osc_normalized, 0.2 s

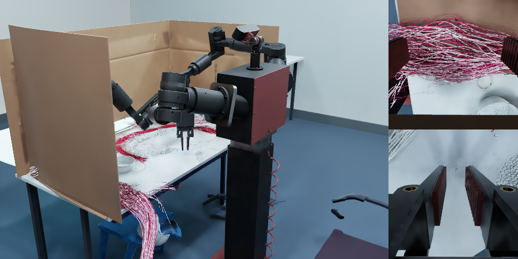R 373 -98 40, 1 0 -100, -70 -71 -1, 20. L 372 477 193, -1 3 -100, 100 2 -1, 86. Camera -817 1438 848, 56 -76 -34, -81 -59 0

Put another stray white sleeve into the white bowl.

[-0.014, 0.001, -0.018, 0.000, 0.000, 0.000, 0.50, 0.000, 0.000, 0.000, 0.000, 0.000, 0.000, -1.00]
